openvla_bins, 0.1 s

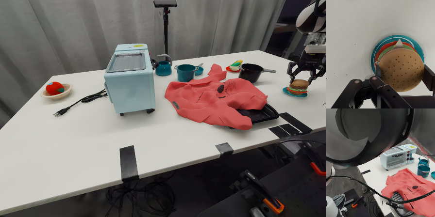R 688 -129 666, 2 89 45, -90 -18 39, 63. Camera 399, -4 -78 -62

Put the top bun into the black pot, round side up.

128 128 128 128 128 128 65
